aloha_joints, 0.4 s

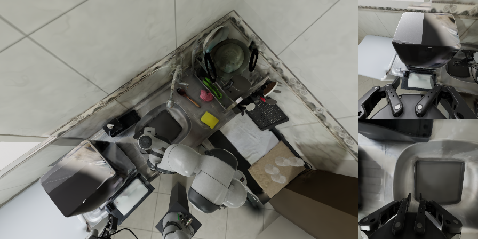R joints -13 15 22 -141 -15 160 28, 496 -116 177, 10 2 -99, -12 -99 -3, 28. L joints 4 -64 6 -158 4 124 7, 352 269 543, 51 3 -86, 1 -100 -3, 90. Camera 325 -225 1315, 11 -12 -99, -75 -66 0
[0.072, -1.121, 0.107, -2.764, 0.068, 2.166, 0.114, 1.00, -0.230, 0.269, 0.377, -2.465, -0.260, 2.793, 0.488, 0.32]

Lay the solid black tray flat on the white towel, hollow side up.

[0.072, -1.121, 0.107, -2.764, 0.068, 2.166, 0.114, 1.00, -0.194, 0.526, 0.333, -2.266, -0.289, 2.755, 0.505, 0.31]
